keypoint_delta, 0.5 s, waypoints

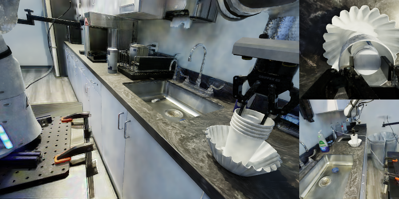R 276 157 317, 0 100 0, -64 0 77, 47. Camera 300, 4 40 92, 99 -11 0

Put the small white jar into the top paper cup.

R504499500498500504503501497
